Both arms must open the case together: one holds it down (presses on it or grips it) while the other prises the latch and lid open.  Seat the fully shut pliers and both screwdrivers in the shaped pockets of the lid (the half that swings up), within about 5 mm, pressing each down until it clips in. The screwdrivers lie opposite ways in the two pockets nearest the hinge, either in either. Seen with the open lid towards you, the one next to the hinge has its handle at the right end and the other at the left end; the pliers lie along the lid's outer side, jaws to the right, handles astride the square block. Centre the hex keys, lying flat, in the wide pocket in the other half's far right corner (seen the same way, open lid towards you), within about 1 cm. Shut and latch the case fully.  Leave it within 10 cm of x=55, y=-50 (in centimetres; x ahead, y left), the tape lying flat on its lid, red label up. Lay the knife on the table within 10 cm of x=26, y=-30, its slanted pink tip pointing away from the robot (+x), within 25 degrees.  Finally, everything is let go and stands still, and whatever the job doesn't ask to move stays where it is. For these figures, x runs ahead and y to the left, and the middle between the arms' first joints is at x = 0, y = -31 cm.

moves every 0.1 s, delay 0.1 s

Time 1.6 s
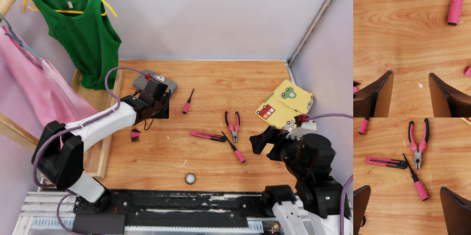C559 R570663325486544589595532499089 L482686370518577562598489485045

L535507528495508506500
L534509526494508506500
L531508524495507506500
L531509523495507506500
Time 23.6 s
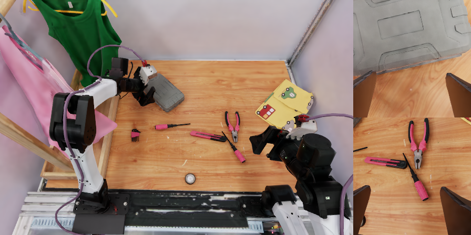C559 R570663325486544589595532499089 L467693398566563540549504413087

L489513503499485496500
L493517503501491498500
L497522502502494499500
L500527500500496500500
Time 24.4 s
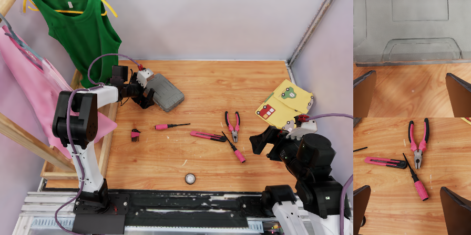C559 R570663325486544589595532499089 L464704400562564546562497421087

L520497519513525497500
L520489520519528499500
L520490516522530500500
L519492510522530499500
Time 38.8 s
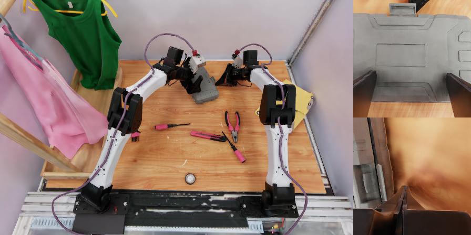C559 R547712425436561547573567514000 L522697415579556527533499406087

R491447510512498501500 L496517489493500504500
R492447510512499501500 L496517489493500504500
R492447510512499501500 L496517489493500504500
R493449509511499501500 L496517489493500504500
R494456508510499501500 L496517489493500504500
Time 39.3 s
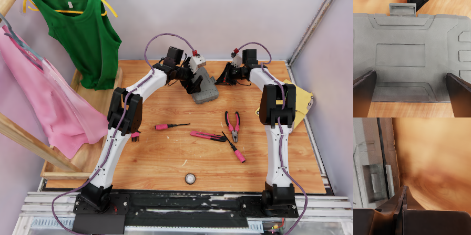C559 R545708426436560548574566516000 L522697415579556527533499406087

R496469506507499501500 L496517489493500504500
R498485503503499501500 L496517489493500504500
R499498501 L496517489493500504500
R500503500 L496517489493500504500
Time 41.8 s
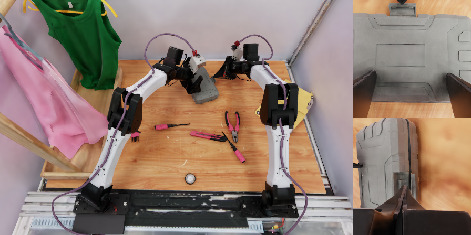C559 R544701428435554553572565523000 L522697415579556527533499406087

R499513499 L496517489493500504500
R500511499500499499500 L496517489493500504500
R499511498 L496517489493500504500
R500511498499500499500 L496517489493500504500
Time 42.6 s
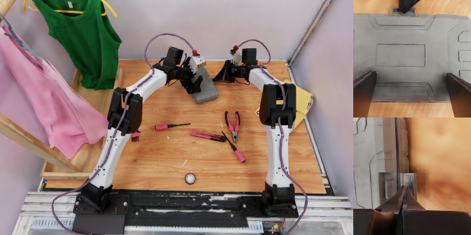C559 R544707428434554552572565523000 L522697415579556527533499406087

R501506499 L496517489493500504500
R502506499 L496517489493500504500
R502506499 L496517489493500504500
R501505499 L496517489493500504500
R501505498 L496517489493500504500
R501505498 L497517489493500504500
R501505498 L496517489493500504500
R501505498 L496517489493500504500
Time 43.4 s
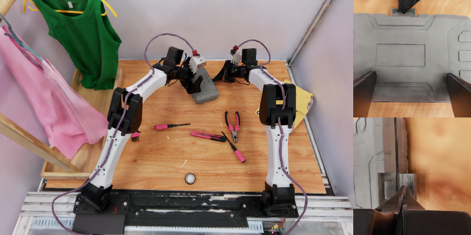C559 R544707428434554553572565523000 L522697415579556527533499406087

R501505498 L496517489493500504500
R501505498 L497517489493500504500
R501505498 L497517489493500504500
R501505498 L496517489493500504500
R501505498 L496517489493500504500
R501505498 L496517489493500504500
R501504498 L496517489493500504500
R501504498 L497517489493500504500
R501504498 L496517489493500504500
R501504498 L496517489493500504500
R501504498 L496517489493500504500
R500504498 L496517489493500504500
R495503497 L496517489493500504500
R490503497499501500500 L496517489493500504500
R484503495 L497517489493500504500
R479503494499501501500 L496517489493500504500
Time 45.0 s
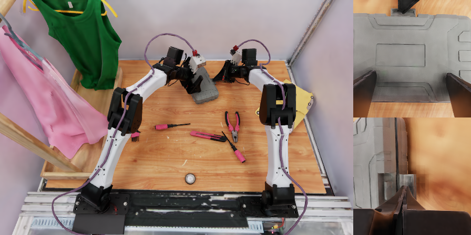C559 R544707428434553553572565524000 L522697415579556527533499406087

R478503493 L496517489493500504500
R477501491494499508500 L496517489493500504500
R475499489491497516500 L496517489493500504500
R476499489490496521500 L496517489493500504500
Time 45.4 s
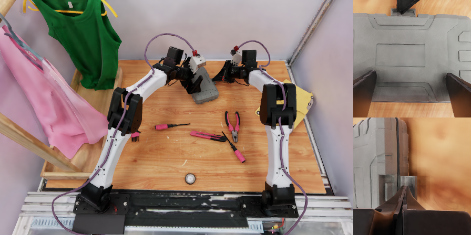C559 R543707429434551555571567523000 L522697415579556527533499406087

R479500491490496524500 L496517489493500504500
R485500494492497520500 L496517489493500504500
R486503493493497516500 L497517489493500504500
R487505493493497512500 L497517489493500504500
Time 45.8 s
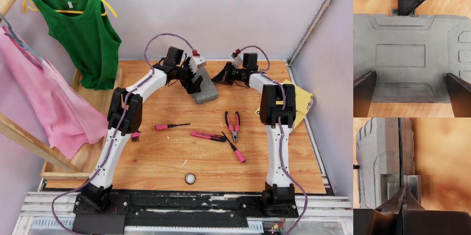C559 R541707428426543552559579518000 L522697416579556527533499406087

R489507493494497510500 L496517489493500504500
R489508493494497508500 L496517489493500504500
R489508493494497506500 L496517489493500504500
R489508493495498505500 L497517489493500504500
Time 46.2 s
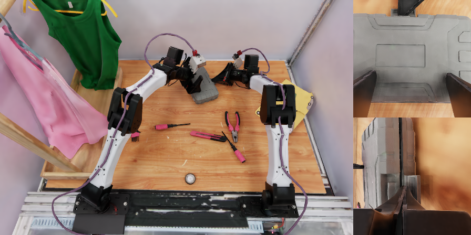C559 R541707428423539551553583517000 L522697416579556527533499406087

R489508493495498504500 L497517489493500504500
R489508493495498503500 L496517489493500504500
R489508493495498503500 L496517489493500504500
R489508493495497503500 L496517489493500504500
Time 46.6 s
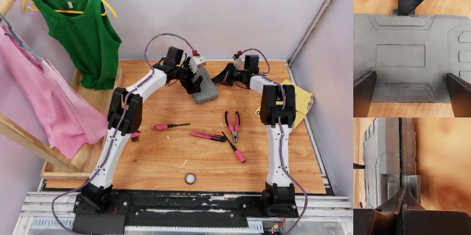C559 R541707428423538551552584517000 L522697416579556527533499406087

R489508493495497503500 L496517489493500504500
R489508493496497502500 L496517489493500504500
R488507493496497502514 L496518489493500504500
R488506493496498502507 L497517489493500504500
R487505493495498502508 L496517489493500504500
R488506493495498502500 L496519489493500504500
R487504493495498501514 L497505492496501500500
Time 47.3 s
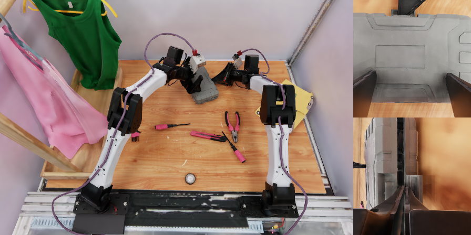C559 R541707428422537550551584517004 L522697415579556527533499406087

R487501492495499501514 L499491494499503496500
R486499492495499500525 L497480498501503494500
R487500492494500498518 L496472502503503493500
R486499492495500496529 L493470501504502492500
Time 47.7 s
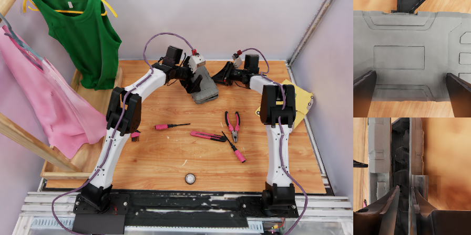C559 R540705427420535549549585518022 L522695415579555527533499406087

R487499492495501494520 L491469498505501492500
R486496493496501493532 L485462494506499490500
R487498493496502492521 L481456493507497489500
R486495493497502491532 L477447491508492487460
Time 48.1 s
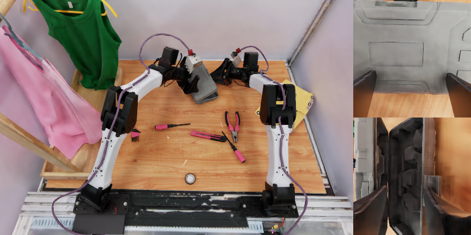C559 R538702426420535548549585519054 L518694412580554528534497406087

R487496494497502491521 L478436493512488485460
R488497494497502492522 L485428499518475485460
R490500495497502493511 L492417509524463486460
R491500495498502493507 L503416503527454487460
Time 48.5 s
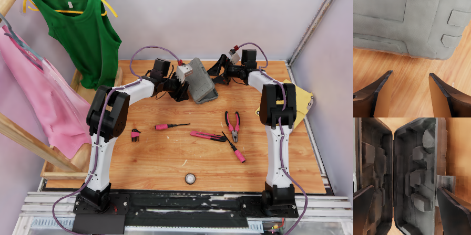C559 R536699426422539549553583520083 L508699401574557534549488414038

R492502496498502493500 L515420491527451487470
R494507497499501492484 L525427482527452486491
R496513497499501492484 L526431482527453485500
R498516498499501492470 L537439495528459485500
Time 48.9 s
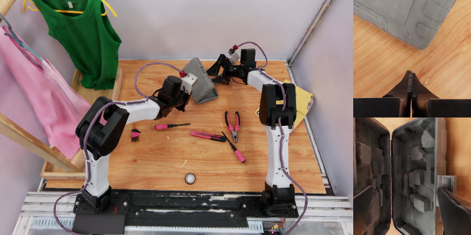C559 R536700426425543550558579519070 L513697385550555567580501440000

R499515497499500494481 L546446504527464485500
R500516498499499494470 L560452520525474483500
R500515498500499495482 L571463532521481483500
R501517498499499496471 L562462544517486484500
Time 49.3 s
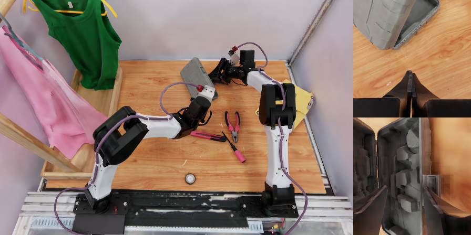C559 R538704426428547551563575520041 L526698380534545582590510458000

R502516499499499496483 L551457548514489486500
R502517499499499497477 L537447545513491485500
R502515500499499497489 L532443540512493485500
R501513499498499498493 L521448530511495486500
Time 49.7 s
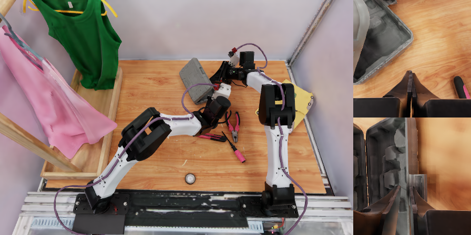C559 R539707426429549552565573521009 L541699389529539588593509465000

R499509499 L513453523509496488500
R499509498 L507457518509497489500
R499509498 L507456517509497489500
R498508498 L508455518509497488500
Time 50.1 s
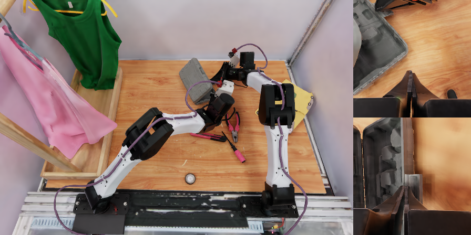C559 R539707426429549551566572522003 L544698391528537588594508467000

R498508498 L508455517509498488500
R499509498 L508457516509498489500
R498509498 L505465513507498491500
R498509498 L503473509506499493500
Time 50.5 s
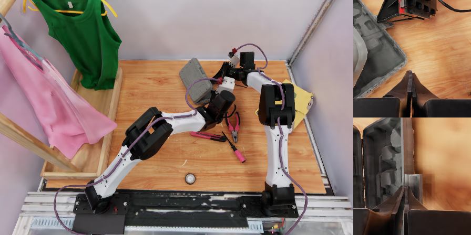C559 R539707426429549551566572522003 L545693394528533590595505468000

R499508499 L502480505504500495500
R498509498 L502487501502500497500
R498508498 L501491500
R498508498 L501493499
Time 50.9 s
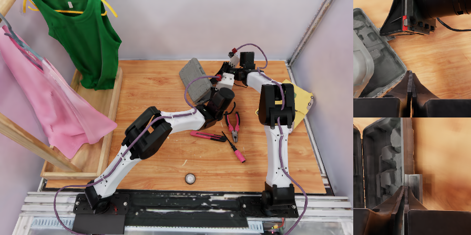C559 R539707426429549551566572522003 L546689396529528592595501470000

R499508498 L501493499
R499508498 L501493499
R498509498 L501493499
R498509498 L501494499
R498508498 L500494499
R499508498 L500497499
R498509498
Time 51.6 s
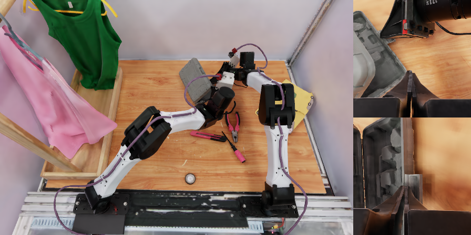C559 R539707426429549551566572522003 L546687396529527592595501470000

R498509498 L500503498
R498508498 L500505499
R499508498 L500505499
R499509498 L500504499
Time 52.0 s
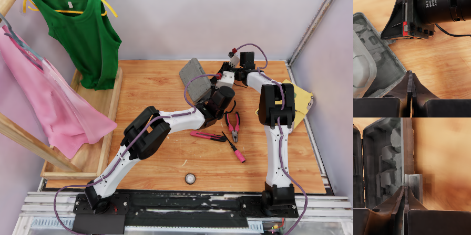C559 R539707426429549551566572522003 L546687396529527592595501470000

R498508499 L501503499
R498508498 L501503499
R499508498 L501503499
R499508498 L491505511499495502500
R499508498 L482508524498490503500
R498508498 L480509525498489503500
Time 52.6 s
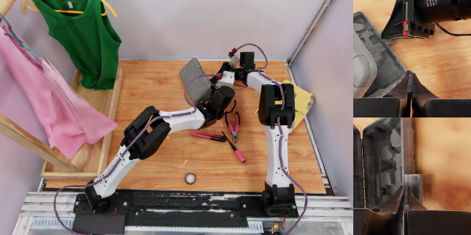C559 R539707426429549551566572522003 L546685397528527592596501471000

R498508498 L470513531498483503500
R499508498 L461525530496479505500
R499508498 L466532523495481506500
R498509498 L464527511495480506500
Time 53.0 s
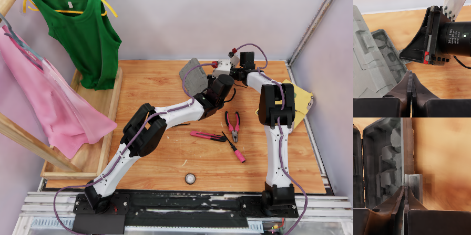C559 R539707426429549551566572522003 L538678406513524596599499487000

R498508498 L462518500496478505500
R498509498 L457513491496475504500
R499508498 L451506486497472504500
R499509499 L457509486496478505500
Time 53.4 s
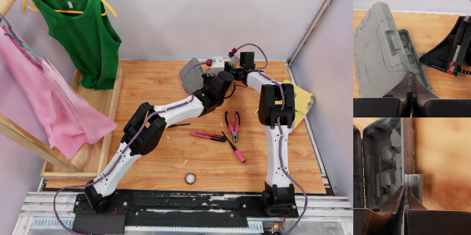C559 R539707426429549551566572522003 L531678407498525597600498503000

R499508499 L454505484498477505500
R499508499 L453499483500477502500
R499508499 L450498480500479502500
R499508499 L448500479499483503500
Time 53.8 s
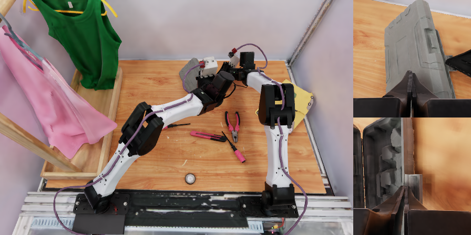C559 R539707426429549551566572522003 L521677404478526594597499523000

R499509499 L449507481500489501500
R499509499 L452513485502494498500
R499508499 L453524488503496498500
R499508499 L456529492504497497500
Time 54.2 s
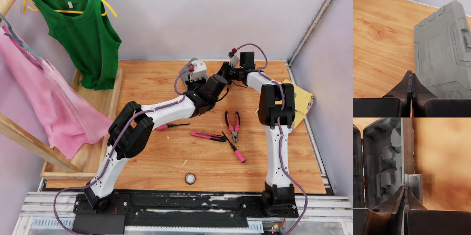C559 R539707426429549551566572522003 L508676398470526592595499531000

R499508499 L469526496503498498500
R499509499 L475531495
R499508499 L479535495
R499509499 L480535494
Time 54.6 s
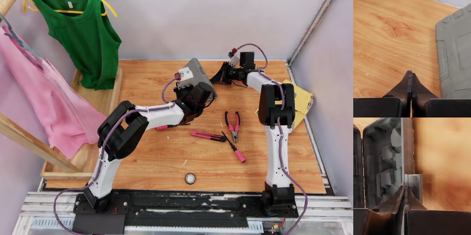C559 R539707426429549551566572522003 L498683396468524592594496534000

R499508499 L481541494499500501500
R499508499 L483544496499499501500
R499508499 L486543496
R499508499 L488551495496500504500
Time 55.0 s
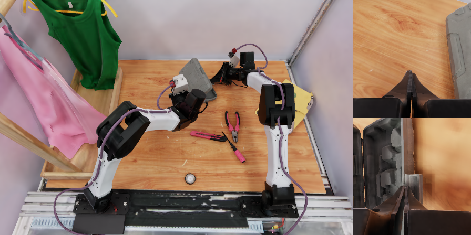C559 R539707426429549551566572522003 L494689395468523592594493534000

R499508499 L489558495494500506500
R499509499 L488565493493500508500
R499508499 L487569491492500509500
R501502496496500496500 L487558491492500508500
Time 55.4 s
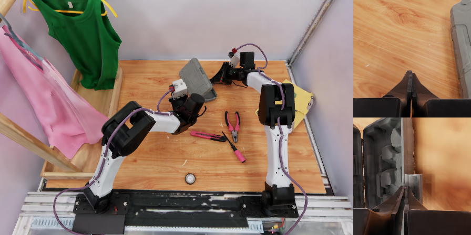C559 R539707426429549551566572522003 L494697395468523592594493534000

R502495493495500492500 L487544492493500507500
R502481493495501491500 L487522490493502507500
R500466493497501490500 L487509487493503508500
R498452498501501491500 L487493485493504508500
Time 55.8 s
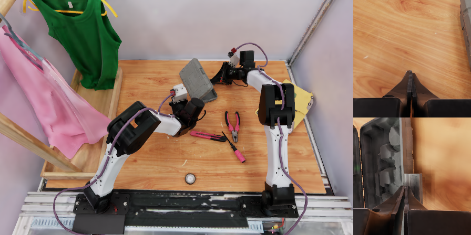C559 R540707425431553549568570520003 L493703394468525591594497534000

R495438503506500493500 L489473485494504507500
R494438506509500496500 L492470488496504505500
R493438509511499499500 L493480489496503504500
R493439511512499501500 L493500490495502506500
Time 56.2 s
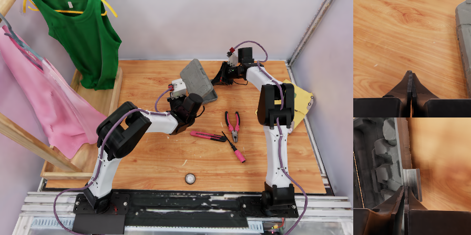C559 R541707423436562546574565514003 L492691393470524592595496532000

R493439513513499501500 L492515489493502508500
R492438514514499502500 L493517490493502507500
R492439515515499502500 L493513491494502506500
R492442514514499503500 L494509492495502505500
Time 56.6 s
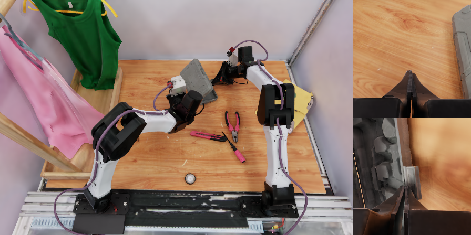C559 R541706423437563545575564514003 L492689392470524592595497532000

R493449511513499503500 L495506492496502504500
R495463508509500502500 L495507493496502504500
R497482504505500502500 L495510493496502504500
R499500502 L495513493496501505500
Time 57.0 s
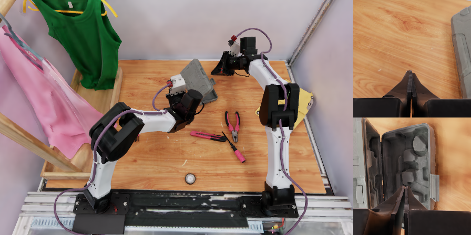C559 R539691426436557552574563523003 L492687392471524592595496531000

R499511499 L494515493496501505500
R499513498497500501500 L494515493496501505500
R500513498497500501500 L494515493496501505500
R500513497496500501500 L495514493496501505500
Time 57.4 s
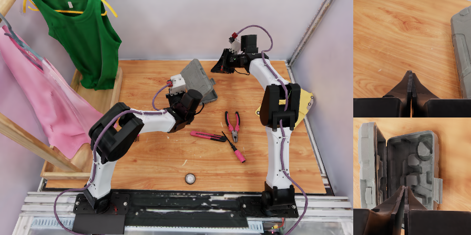C559 R539689427436555554574563524003 L491687392471525592595497531000

R500513497496499500500 L496511494497501504500
R500514497496499500500 L499507497498501502500
R501514497497500500500 L500505498
R501513497497500500500 L501502499
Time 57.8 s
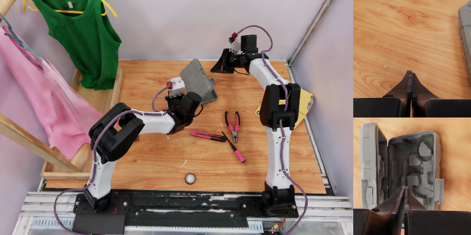C559 R539689427435555553574563524003 L490689391470526592595501530000

R501510498
R501505500
R501502500
hold
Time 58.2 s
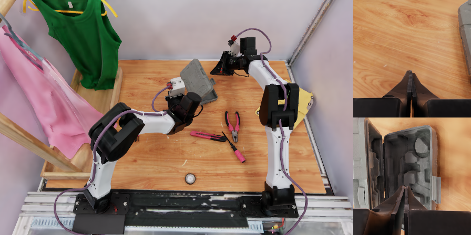C559 R539692426435556552574564523003 L490690390471526592595501530000

R501498501
R501498501
R501498501
R501498501
R501498501
R501498501
R501498501
R501498501
R501498500
hold
R503503503 L514496491500508500500
R506508505502500501500 L528491481500516500500
R509516504501501501500 L547485468500526500500
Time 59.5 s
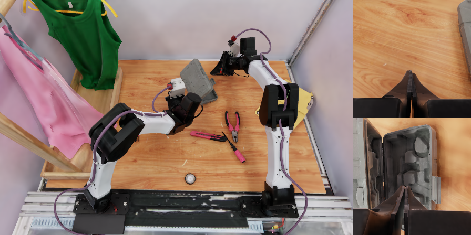C559 R539692426435556552573564523003 L491691389473527592596503527000

R512523504499501501500 L561476462502532498500
R511522502 L572475476502533497500
R508518501 L577481491502533497500
R504512500 L579489508501530498500
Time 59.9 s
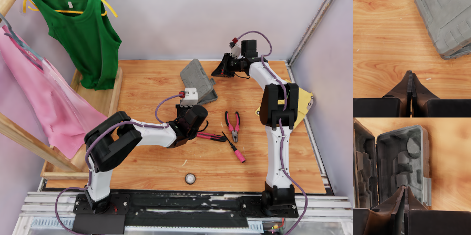C559 R541696427435556552573565522003 L507689377501530595600505498000

R501505499 L584491519502529497500
R501510501502500500500 L578497527502523498500
R501516503503500500500 L570503528501518499500
R501521502 L559505533501510499500
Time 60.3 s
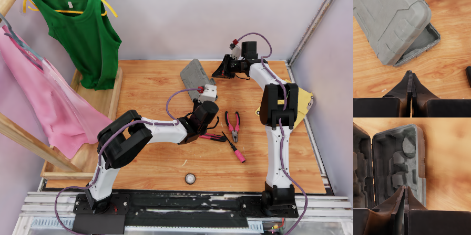C559 R541698427435555552573565522003 L529688381525530592596503473000

R500521503 L551506537500505500500
R500521502 L534505541500500501500
R500522502 L519506543500496501500
R496517500499500504500 L501506544500493501500
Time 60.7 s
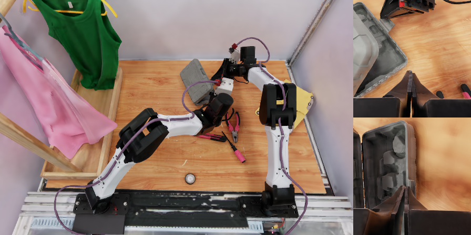C559 R541704427435554553573565523003 L545688389531529591594501467000

R492513499498500507500 L488505547500491501500
R491515496496500508500 L483503547501490500500
R491517493495500507500 L484501546502490499500
R495515495495501504500 L489500534502492498500
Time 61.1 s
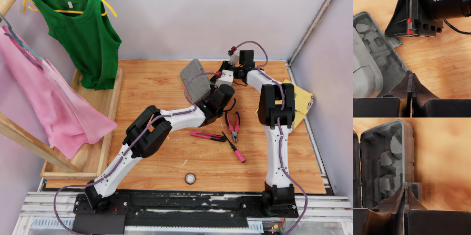C559 R539707427431551552568569523003 L544689402524529592597502474000

R498512496496501502500 L493501522502495499500
R500512496496501501500 L495502513501497499500
R500512496496501500500 L497500511501497499500
R500512496496501500500 L497500511501497499500
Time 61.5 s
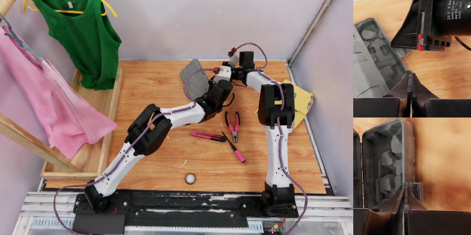C559 R539707427431550552567571522003 L543689405523529593597502476000

R500512496497501500500 L497500511502497499500
R500512496497501500500 L496500510502497499500
R500512496497501499500 L495501508
R501512496496501499500 L496499507
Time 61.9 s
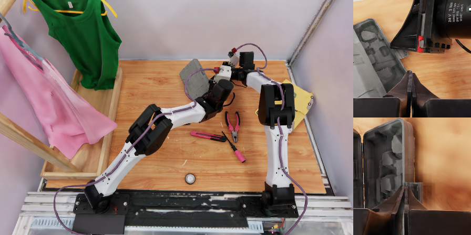C559 R539707427430548552566572522003 L543690406522529593597502477000

R501512496496501498500 L496496506
R501511496496501498500 L496496505
R501511496497501498500 L497496504
R501511496497500498500 L497497504
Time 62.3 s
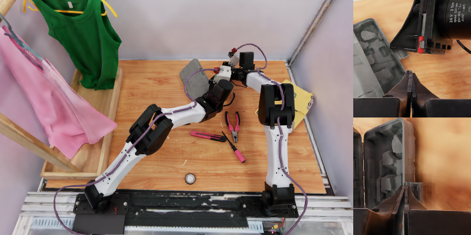C559 R539707427430548552566572522003 L543690406521528594597502477000

R501511496497500498500 L497497503
R501511496497500498500 L497498502
R501511496497500498500 L498499502
R501511496497500498500 L498499501
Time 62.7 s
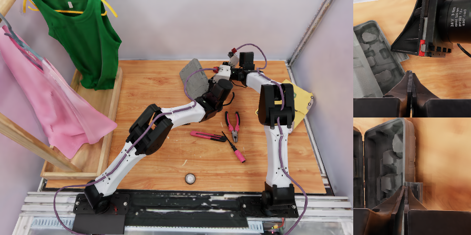C559 R539707427429548552565572522003 L543689407521527594598501478000

R502511496497501498500
R502511497497501498500
R502511497497501498500
R502513497496501498500 L485498498499492500500
R502514497497501498500 L471495495499484500500
R502514497497501498500 L463493492499479501500
